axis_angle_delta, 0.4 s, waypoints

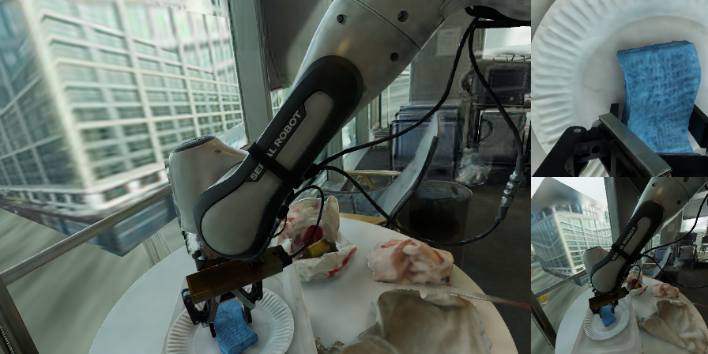R 595 272 164, 1 0 -100, 21 98 0, 61. Camera 157 435 602, 80 -51 -33, -57 -81 -12

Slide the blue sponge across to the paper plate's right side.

position: -1.0 -2.4 0.6; rotation: 0.01 0.38 0.93 1.6; gripper: 6.1
